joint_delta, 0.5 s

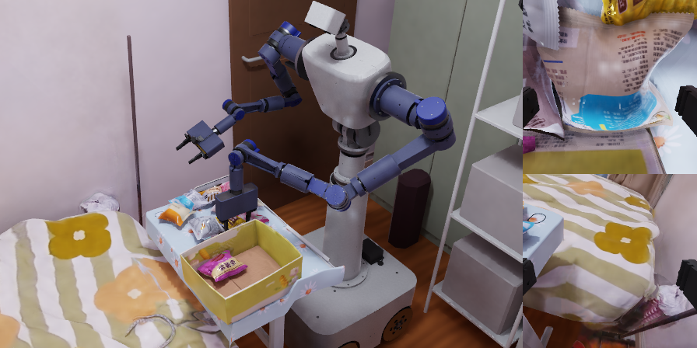R joints -111 67 109 -135 23 32 -10, 444 -437 125, 93 -1 -37, 11 -96 28, 82. L joints 16 108 -24 -57 -44 97 26, 477 14 74, 1 0 -100, -100 2 -1, 82. Camera 1245 1294 1315, -46 -68 -56, -83 56 0

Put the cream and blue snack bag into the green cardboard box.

L518501516536508460515501
